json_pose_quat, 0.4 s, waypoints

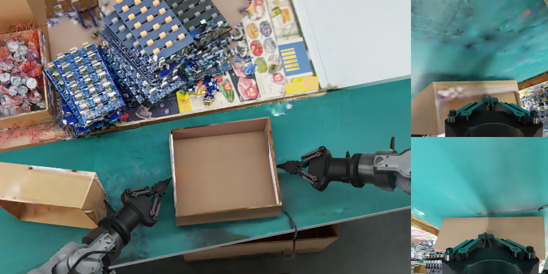R 480 -190 19, 36 75 -55, -92 38 -8, 0. L 497 49 23, 57 -69 -44, 81 56 18, 0. Camera 176 33 1202, 32 -6 -94, -20 -98 0
{"right": {"position": [0.480, -0.190, 0.019], "rotation": [0.413, -0.507, 0.720, 0.233], "gripper": 0.000}, "left": {"position": [0.497, 0.049, 0.023], "rotation": [0.501, 0.437, 0.726, -0.176], "gripper": 0.000}}

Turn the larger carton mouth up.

{"right": {"position": [0.479, -0.183, 0.015], "rotation": [0.417, -0.506, 0.716, 0.239]}, "left": {"position": [0.493, 0.042, 0.017], "rotation": [0.503, 0.439, 0.722, -0.183]}}
